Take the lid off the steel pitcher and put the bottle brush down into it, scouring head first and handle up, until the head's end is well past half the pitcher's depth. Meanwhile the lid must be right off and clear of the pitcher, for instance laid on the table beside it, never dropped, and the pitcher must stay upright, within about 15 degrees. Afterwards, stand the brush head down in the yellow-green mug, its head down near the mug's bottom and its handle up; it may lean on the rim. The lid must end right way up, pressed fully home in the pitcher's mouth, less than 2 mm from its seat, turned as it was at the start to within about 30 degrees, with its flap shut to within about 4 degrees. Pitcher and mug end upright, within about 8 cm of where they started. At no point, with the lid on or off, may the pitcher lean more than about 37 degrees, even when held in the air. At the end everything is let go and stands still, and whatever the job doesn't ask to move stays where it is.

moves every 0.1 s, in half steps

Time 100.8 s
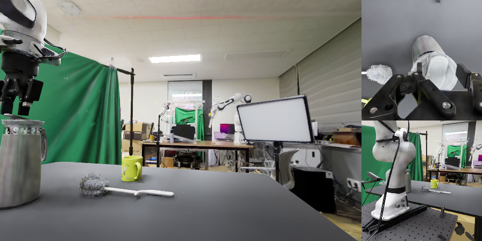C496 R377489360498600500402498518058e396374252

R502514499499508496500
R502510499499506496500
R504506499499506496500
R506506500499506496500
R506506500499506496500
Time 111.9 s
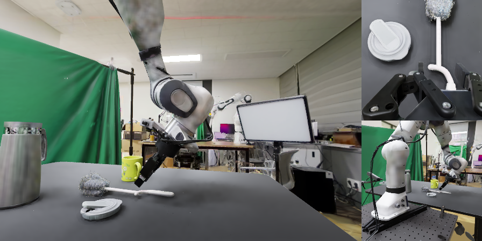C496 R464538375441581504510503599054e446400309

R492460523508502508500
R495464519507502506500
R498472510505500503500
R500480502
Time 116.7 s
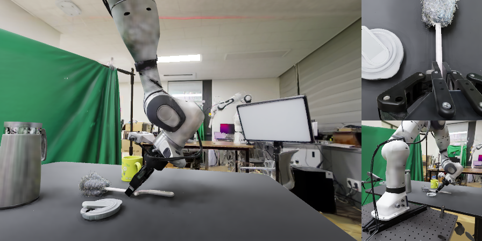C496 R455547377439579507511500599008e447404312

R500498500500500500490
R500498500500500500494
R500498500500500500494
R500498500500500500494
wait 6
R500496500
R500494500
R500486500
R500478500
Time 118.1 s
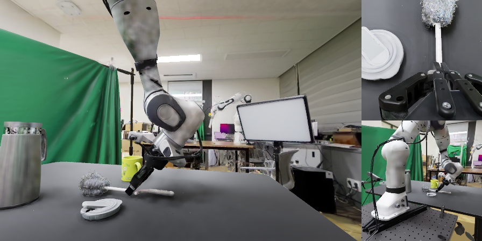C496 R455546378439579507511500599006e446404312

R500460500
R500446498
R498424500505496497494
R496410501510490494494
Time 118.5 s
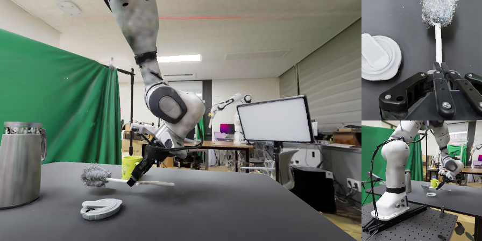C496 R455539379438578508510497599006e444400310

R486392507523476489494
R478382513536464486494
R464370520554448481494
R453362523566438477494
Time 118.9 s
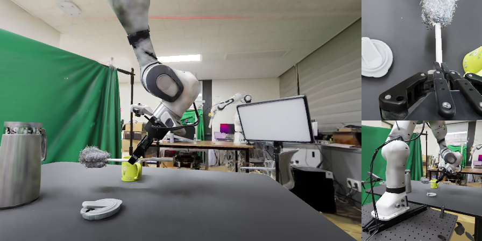C496 R453521385441580513491478597006e437391303

R439352522574432475494
R434346516581428475494
R424338506583428474494
R419334494583426472494
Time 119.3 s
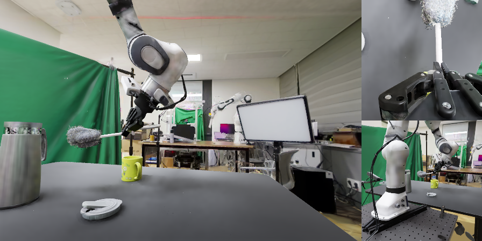C496 R443498391443578524455445571006e425381292

R412330480584426470494
R407328468584426470494
R400330454584428470494
R396334445586428470494
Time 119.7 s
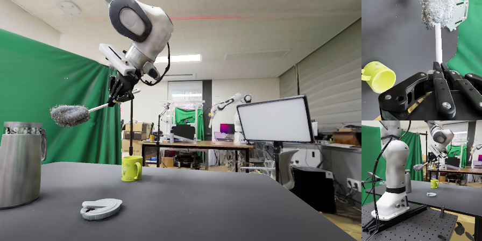C496 R428470390440572535430432520006e408374276

R386350438586428468494
R378364436586428468494
R368388434586428468494
R362408432588428471494
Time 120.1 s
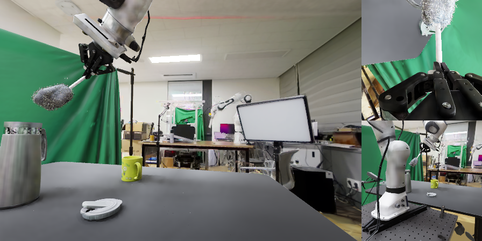C496 R408448382434563540425445463006e393374258

R361432430585430472494
R363450428585432472494
R381476433579438474494
R398492437570446476494
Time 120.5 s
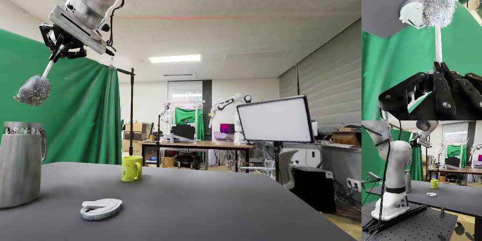C496 R387439372426555539442477422006e385378242

R430510449554460483494
R454518462543470486494
R479522478527484492494
R496522491518492494494
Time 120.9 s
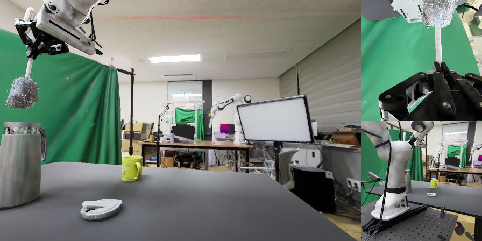C496 R378441366423552536455496411006e384381235

R506518501509498496494
R509512506507500498494
R510506509505502497494
R510504509
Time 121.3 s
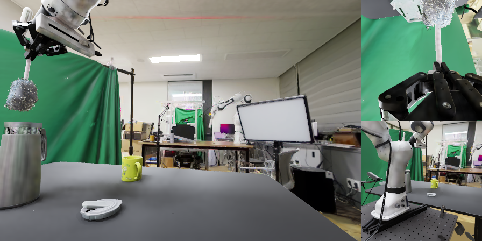C496 R377442365422551536457498410006e384381234

R510504509
R508506508
R508506508
R508506508
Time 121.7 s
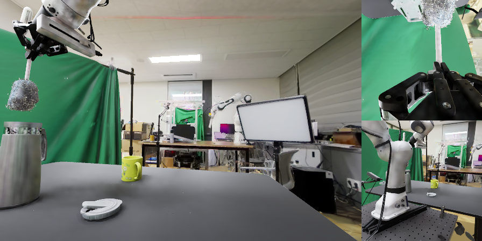C496 R378442365422551537457499410006e384381234

R506504508
R504504507
R501502504
hold
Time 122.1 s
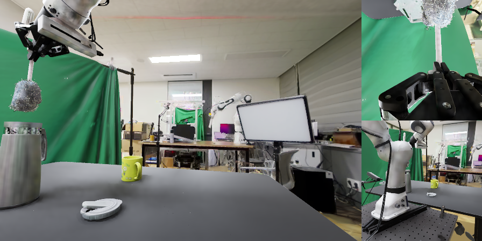C496 R379442366423551538456500410006e384381234

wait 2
R498506501
R498512501
R498526501
R500538502
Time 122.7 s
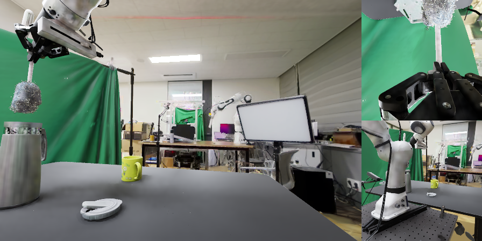C496 R379444366423552538455500410006e384381235

R500552502
R500562502
R498576501
R498586501
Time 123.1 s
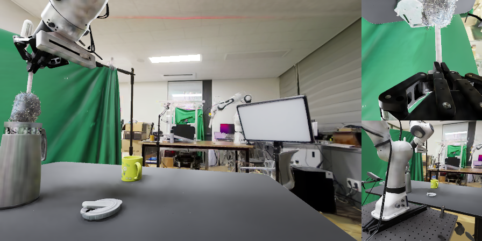C496 R379453366424552539455500411006e386379237

R498602501
R498612501
R498624501
R498630501
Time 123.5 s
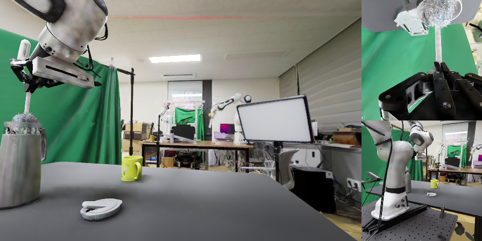C496 R379470366424552539455501411006e389376245

R497624503
R497616505
R496590507
R496570507
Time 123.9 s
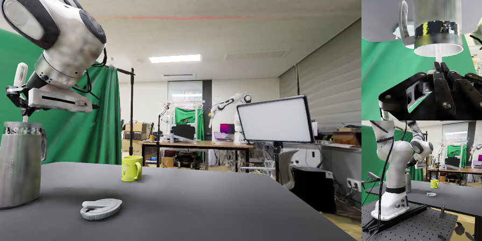C496 R379487365424552539455500411006e395373257

R496542509
R495522511
R495506511
R495496513
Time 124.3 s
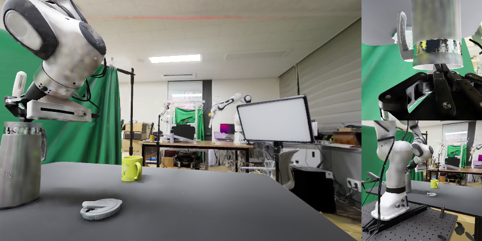C496 R379492365424552538455499411006e398373263

R495492513
R495492513
R495492511
R496494509
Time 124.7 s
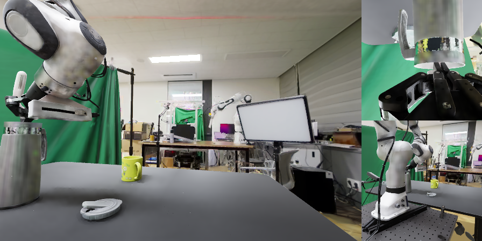C496 R379491366424552538455500410006e398373263

R496496507
R499498504
hold
hold
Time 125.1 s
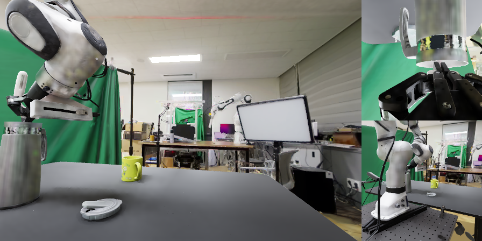C496 R379491367423552538456500410006e398373264

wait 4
R500488498
R500478498
R500452498
R499428496
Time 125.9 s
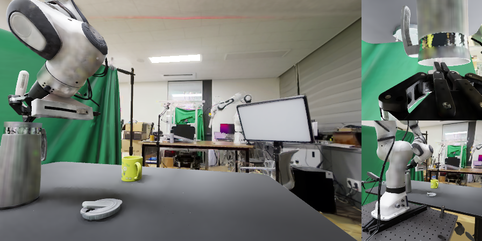C496 R379489368423551539455500411006e397373262

R498392491
R500366485
R500350484
R501342480
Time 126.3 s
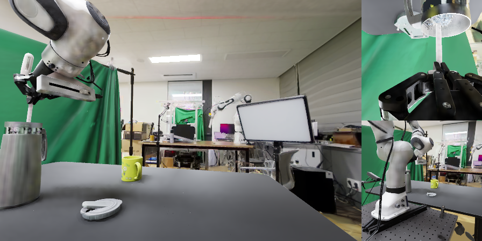C496 R378473369423551538456500410006e393374251

R502348478
R502354476
R510368484
R517380492
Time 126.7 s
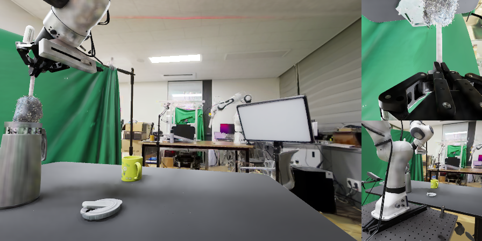C496 R378451369423550539455502411006e388378239

R540408512
R560434532494502499494
R588476561492508500494
R608508585490512499494
